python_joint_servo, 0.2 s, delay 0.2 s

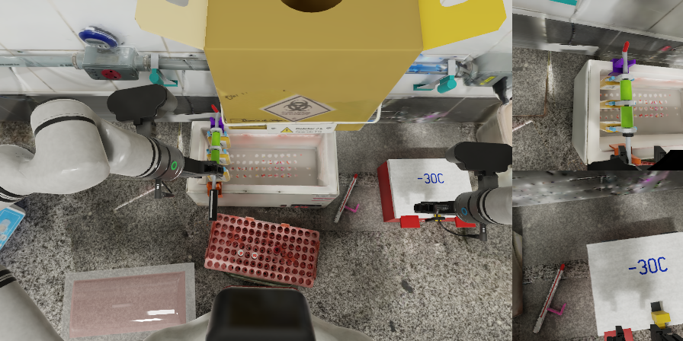R joints -65 -24 -57 -109 -31 -33 178, 275 -380 137, 15 -2 -99, -7 -100 1, 37. L joints -72 -53 114 100 73 87 -247, 328 103 233, 17 -30 -94, 0 -95 30, 39. Camera 149 5 845, 29 0 -96, 1 -100 0
right.servo_j([-1.130, -0.412, -1.002, -1.896, -0.538, -0.574, 3.106])
right.gripper.move(0.037)
left.servo_j([-1.248, -0.919, 1.993, 1.749, 1.280, 1.510, -4.315])
left.gripper.move(0.039)

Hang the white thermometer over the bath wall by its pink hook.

right.servo_j([-0.948, -0.589, -1.103, -2.084, -0.550, -0.373, 3.413])
right.gripper.move(0.031)
left.gripper.move(0.040)
